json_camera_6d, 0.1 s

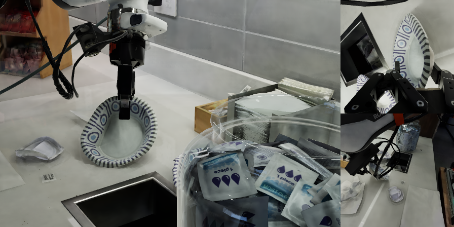R -91 9 911, -1 98 -18, -5 18 98, 54. Camera 406, 0 -93 -36
{"arm": {"position": [-0.091, 0.009, 0.911], "rotation": [-0.999, -0.017, -0.047, -0.049, 0.179, 0.983], "gripper": 0.054}}

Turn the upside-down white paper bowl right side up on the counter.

{"arm": {"position": [-0.086, 0.006, 0.927], "rotation": [-0.999, 0.014, -0.052, -0.048, 0.183, 0.982], "gripper": 0.054}}
